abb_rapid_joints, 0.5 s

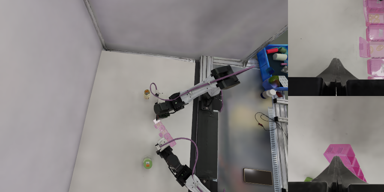R joints 29 97 53 -24 4 100, 316 -107 34, 38 12 -92, -88 -27 -40, 0. L joints -40 91 31 32 7 2, 296 41 58, 59 -65 -48, -73 -68 2, 0. Camera 384 42 1044, 3 -27 -96, -99 -14 0
T_ROB_R: MoveAbsJ [28.9,96.9,53.2,-23.7,4.4,100.3], vmax, fine, tool0;
T_ROB_R: g_MoveTo 0.0;
T_ROB_L: MoveAbsJ [-39.5,90.6,31.3,31.8,7.4,1.6], vmax, fine, tool0;
T_ROB_L: g_MoveTo 0.0;

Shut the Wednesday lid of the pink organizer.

T_ROB_R: MoveAbsJ [28.8,98.2,53.2,-24.2,4.1,100.2], vmax, fine, tool0;
T_ROB_L: MoveAbsJ [-40.7,96.2,34.0,37.0,7.6,2.0], vmax, fine, tool0;
